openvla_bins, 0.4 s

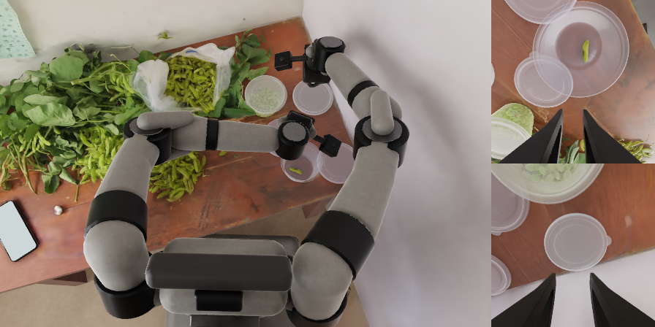R 182 -232 1184, 0 28 96, 3 -96 28, 33. L 118 -48 1115, -1 29 96, -38 88 -27, 20. Camera 1186, 1 -29 -96

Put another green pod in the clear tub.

128 128 128 128 128 128 96 114 115 127 129 128 126 61
